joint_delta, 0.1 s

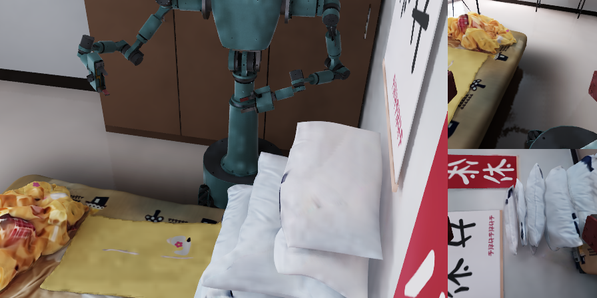R joints 115 -54 99 76 100 -62 -157, 558 -532 712, 75 65 -10, -5 -9 -99, 86. L joints -67 -78 142 -118 -41 39 51, 276 18 500, 13 -94 -32, -98 -16 8, 86. Base. Head 0 43. Camera 2262 226 1610, -82 -12 -56, -15 99 0

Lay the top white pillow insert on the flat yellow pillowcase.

B507501512
